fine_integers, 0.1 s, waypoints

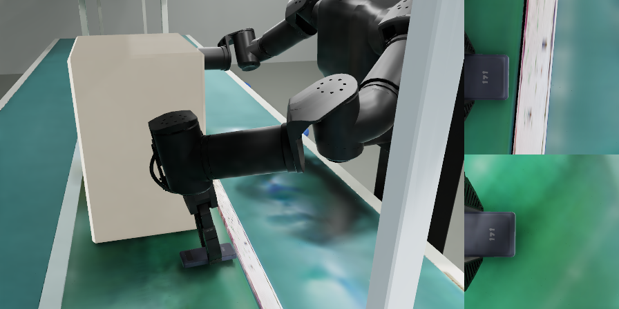R 514 -495 29, 14 6 -99, 57 -82 3, 47. L 421 241 25, -17 -1 -99, -7 100 0, 47. Camera 562 998 566, -22 -90 -38, -97 24 0
51436,-49509,2908,-29732,-9300,-2348,4716,42058,24091,2459,1052,-29725,124,4716

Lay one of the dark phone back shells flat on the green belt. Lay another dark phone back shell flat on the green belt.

52137,-49857,1836,-29998,-8454,-1819,184,42651,24363,1501,665,-29727,121,332
